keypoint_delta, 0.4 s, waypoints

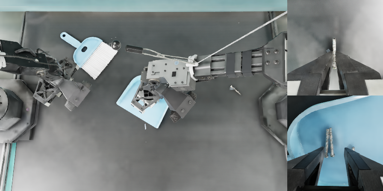R 9 782 216, -2 100 0, -64 -2 -77, 24. L -273 793 246, 0 100 0, -57 0 -82, 2. Camera 806, -2 96 27, 100 2 0

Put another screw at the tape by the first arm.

R501509500510499504504501497 L500500500503500503498500496
